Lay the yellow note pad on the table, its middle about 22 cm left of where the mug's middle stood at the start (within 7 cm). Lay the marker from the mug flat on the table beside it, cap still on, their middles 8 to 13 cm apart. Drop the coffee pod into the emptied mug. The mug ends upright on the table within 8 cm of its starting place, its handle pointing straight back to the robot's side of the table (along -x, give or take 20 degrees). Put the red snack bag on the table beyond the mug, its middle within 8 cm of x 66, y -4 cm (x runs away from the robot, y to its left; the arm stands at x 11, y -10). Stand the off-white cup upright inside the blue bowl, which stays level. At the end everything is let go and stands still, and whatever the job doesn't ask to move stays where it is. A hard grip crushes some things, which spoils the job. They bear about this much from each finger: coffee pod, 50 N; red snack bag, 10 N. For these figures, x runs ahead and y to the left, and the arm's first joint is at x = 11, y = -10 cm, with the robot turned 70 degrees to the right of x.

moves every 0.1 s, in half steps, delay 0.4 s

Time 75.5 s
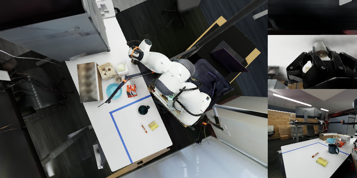C588 R497764333462591483538498408043e554624265

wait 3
R502486500
R504472501
R506446500
R511424501
R514410499
R520408489
R525422477492500494490
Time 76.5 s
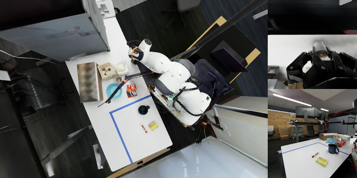C588 R497764333462591483538499408043e554623265

R526434473492500492490
R525456469492500492490
R523472467492502492490
R523482467492502492490
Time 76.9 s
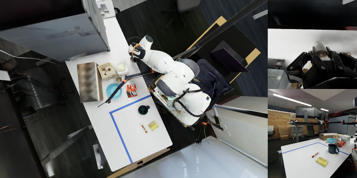C588 R496754337459590486538503408043e557619264

R523486469492500492490
R522484472492500492490
R520482472494500491490
R515482478494502493490
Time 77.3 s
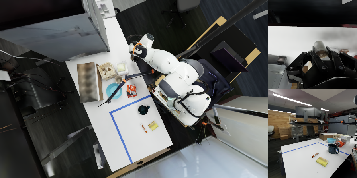C588 R497749337459590485538503408043e558616262

R510486483
R506492490
R503498497
hold
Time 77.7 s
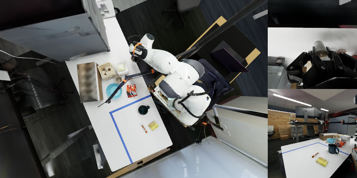C588 R498749335461591483538500408043e559615262

R499504504
R499504504
R497504505
R497504505
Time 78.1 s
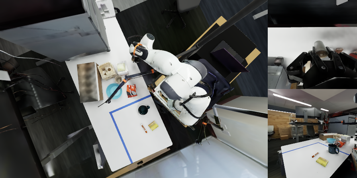C588 R499747333462591482538498407043e559613260

R497504505
R497504505
R497504505
R497504505
R497504505
R497504505
R497504505
R497504505
R497502505
R499502502
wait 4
